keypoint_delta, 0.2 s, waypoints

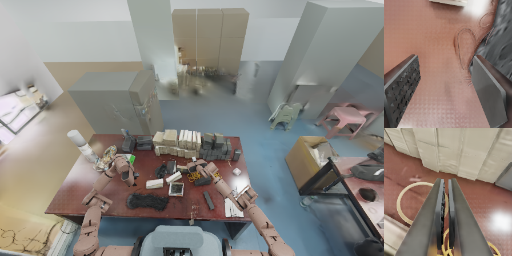R -16 1181 754, -25 64 73, 95 0 32, 3. L -461 1145 552, 5 100 1, 23 0 -97, 47. Camera 1249, -1 71 70, 100 2 0

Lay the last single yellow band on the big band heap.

R541504465506501502497500499 L500500500500500496499500505
